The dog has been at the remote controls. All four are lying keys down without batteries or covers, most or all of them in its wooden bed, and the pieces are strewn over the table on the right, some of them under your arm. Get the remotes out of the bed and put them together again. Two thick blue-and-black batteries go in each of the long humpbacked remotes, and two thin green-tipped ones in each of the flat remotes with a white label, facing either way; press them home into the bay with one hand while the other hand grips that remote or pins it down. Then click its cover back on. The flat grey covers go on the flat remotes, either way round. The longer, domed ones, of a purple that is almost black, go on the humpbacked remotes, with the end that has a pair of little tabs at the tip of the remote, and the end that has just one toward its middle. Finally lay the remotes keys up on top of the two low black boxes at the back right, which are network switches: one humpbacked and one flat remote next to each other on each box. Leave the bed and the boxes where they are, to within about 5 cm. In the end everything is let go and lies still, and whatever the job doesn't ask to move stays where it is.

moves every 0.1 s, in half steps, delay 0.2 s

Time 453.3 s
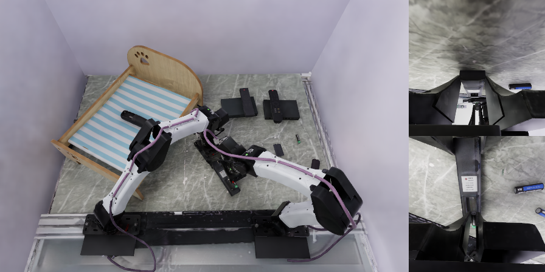C560 R531727333485595529587499549009 L518740351514597481585498552041

R483494524512506508492
R483488524512506508492
R483484524512504508492
R485482523512504508492
R486482521512504508492
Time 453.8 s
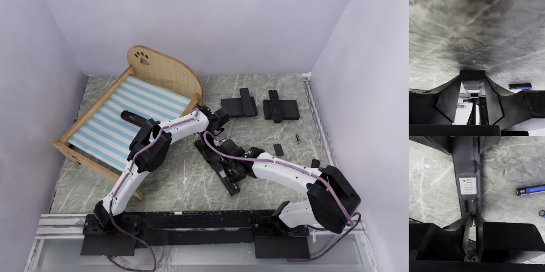C560 R531730333486595529588499548009 L518740351514597481585498552041

R486482521511504507492
R488484520511504507492
R490484516509504505492
R492486512507502505492
R493486508505502503492
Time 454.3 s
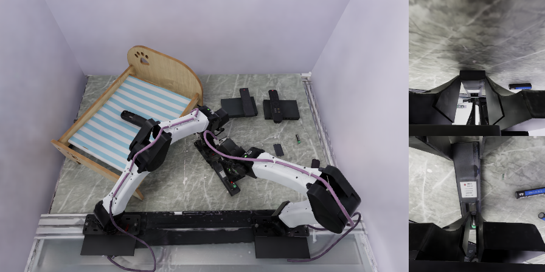C560 R531730334485594531588499547009 L518740351514597481585498552041

R494488505
R495492504
R494494502
R494496502
R494496502
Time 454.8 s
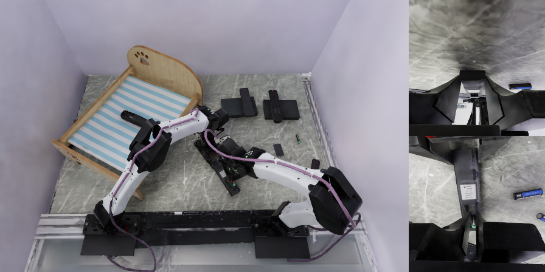C560 R530729335484593534589499546009 L518740351514597481585498552041

R497496503
R497496503
hold
hold
hold
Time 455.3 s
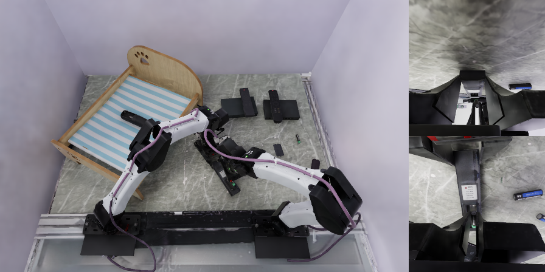C560 R530728335483592534589499546009 L518740351514597481585498552041

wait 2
R497510505
R491520515
R493524513
R493526511
R500520503
R506518495
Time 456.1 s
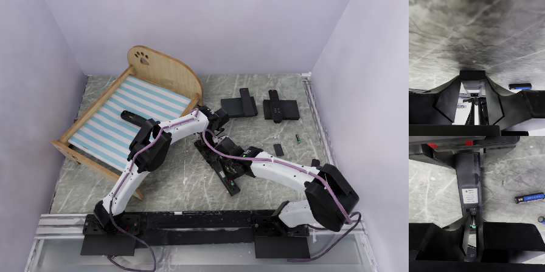C560 R529730336484593534589499546009 L518740351514597481585498552041

R513520484
R521524475
R523526474
R520526477
R515522483
